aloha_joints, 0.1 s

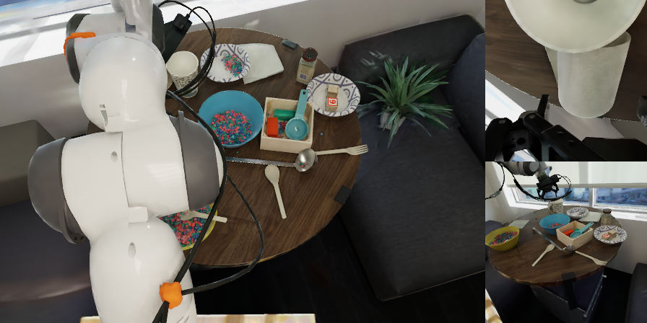R joints 2 30 10 -92 1 140 -54, 748 156 104, 27 15 -95, -87 46 -18, 88. Camera 51 -113 861, 45 1 -89, 1 -100 0
[0.043, 0.516, 0.169, -1.602, 0.014, 2.437, -0.950, 0.99]

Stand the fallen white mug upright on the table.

[0.046, 0.539, 0.168, -1.593, 0.009, 2.447, -0.945, 1.00]
